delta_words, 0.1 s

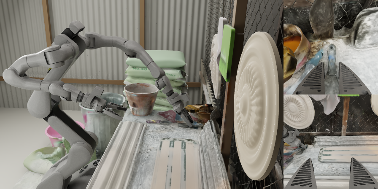R -105 648 1462, 93 35 -11, -12 1 -99, 118. L 330 832 1722, 57 81 -14, -30 4 -95, 46. Camera 865, 0 34 94, 100 0 0

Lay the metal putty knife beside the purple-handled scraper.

L right 2 down 3 near 1 tipaway 0 close 1
